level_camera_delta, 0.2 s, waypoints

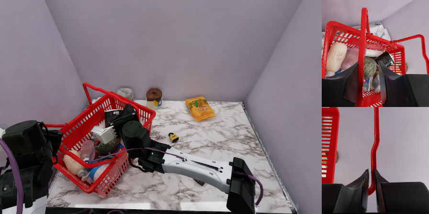R -130 448 428, -48 -2 88, -3 -100 -4, 12. L -371 465 307, -58 39 72, 39 -65 66, 32. Camera 826, 1 72 70, 100 -1 0

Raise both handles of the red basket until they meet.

R495499493500495498497 L500500500500500500499
